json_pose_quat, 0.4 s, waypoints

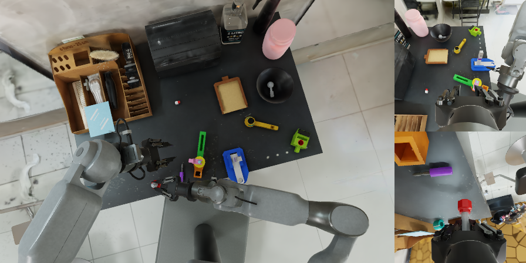R 326 262 74, -3 84 -54, -100 -1 5, 17. L 452 192 276, 21 -51 -83, -92 -39 1, 37. Camera 421 114 1150, 12 1 -99, 14 -99 1
{"right": {"position": [0.326, 0.262, 0.074], "rotation": [0.323, -0.616, 0.625, 0.354], "gripper": 0.017}, "left": {"position": [0.452, 0.192, 0.276], "rotation": [0.163, 0.798, -0.527, 0.241], "gripper": 0.037}}

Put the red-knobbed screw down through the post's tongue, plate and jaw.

{"right": {"position": [0.366, 0.221, 0.132], "rotation": [0.321, -0.452, 0.671, 0.493], "gripper": 0.002}}
